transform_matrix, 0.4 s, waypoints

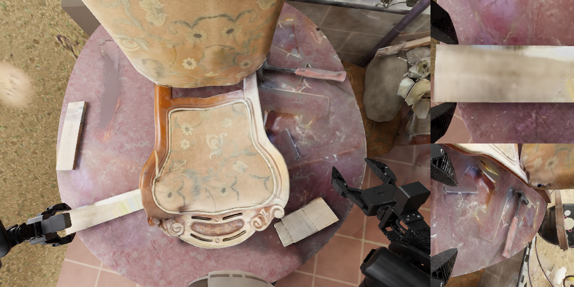R 375 -348 187, 78 19 -60, 25 -97 2, 92. L 165 595 14, 2 -5 -100, -95 -30 -1, 83. Camera 302 5 890, 18 6 -98, 1 -100 -6
right matrix: 0.575 0.248 0.779 0.375 0.162 -0.969 0.188 -0.348 0.802 0.018 -0.598 0.187; gripper: 0.092
left matrix: 0.298 -0.954 0.024 0.165 -0.953 -0.299 -0.050 0.595 0.055 -0.008 -0.998 0.014; gripper: 0.083

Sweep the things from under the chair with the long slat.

left matrix: 0.294 -0.955 0.026 0.167 -0.954 -0.295 -0.056 0.585 0.062 -0.008 -0.998 0.014; gripper: 0.041
